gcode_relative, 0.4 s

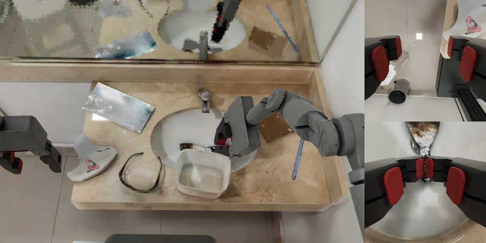R 553 -174 -62, 13 24 -96, 98 10 16, 13. L 384 436 130, 0 1 -100, 0 -100 -1, 106. Camera -12 -25 1155, 48 0 -88, 1 -100 1

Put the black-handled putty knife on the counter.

T1 G91 G1 X5.1 Y12.3 Z-13.2 A-0.8 B0.3 C1.4 S46.6
